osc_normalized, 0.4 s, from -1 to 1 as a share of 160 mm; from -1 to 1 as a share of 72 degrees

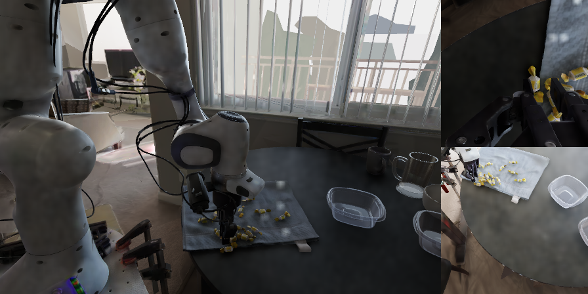R 363 -69 57, -4 2 -100, 38 92 0, 27. Camera 55 -508 557, 51 76 -40, 83 -55 0

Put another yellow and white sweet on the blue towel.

[0.005, -0.004, -0.002, -0.001, -0.003, 0.000, 0.40]
